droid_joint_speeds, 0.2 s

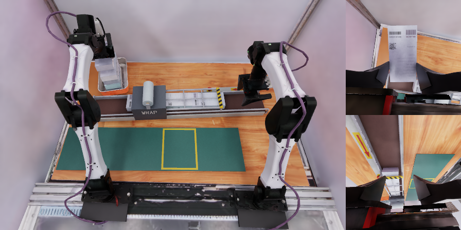R joints 5 124 124 -90 6 90, 411 -255 148, -1 -10 -99, -100 -8 2, 85. L joints 8 132 139 -52 -3 -3, 574 390 212, 69 15 -71, 21 -98 0, 79. Camera -111 20 855, 50 4 -86, 5 -100 -2

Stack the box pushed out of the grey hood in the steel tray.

[0.00, 0.00, 0.00, 0.00, 0.00, 0.00, 0.00, 0.00, 0.05, -0.15, 0.10, 0.11, 0.08, 0.22]
